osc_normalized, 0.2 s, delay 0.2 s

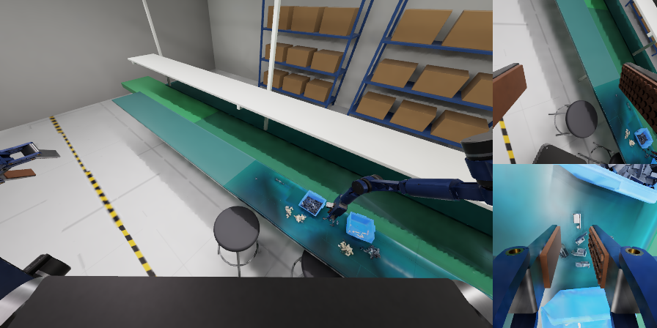R 504 -477 82, 15 -1 -99, 89 -44 14, 25. L 332 531 660, 77 1 -64, 38 -81 44, 75. Base. Camera 20 1 968, 71 0 -70, 0 -100 0

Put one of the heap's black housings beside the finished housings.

[-0.019, -0.062, 0.104, -0.006, -0.005, -0.004, 0.31, 0.000, 0.000, 0.000, 0.000, 0.000, 0.000, -1.00, 0.000, 0.000, 0.000]
